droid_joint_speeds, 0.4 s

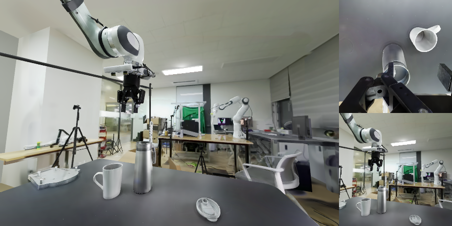R joints 4 2 4 -114 4 116 2, 554 98 388, -1 6 -100, -7 100 6, 63. Camera 189 -275 343, 90 42 8, 42 -91 1

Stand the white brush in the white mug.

[-0.01, 0.32, -0.03, 0.44, -0.11, -0.02, -0.07, 0.31]
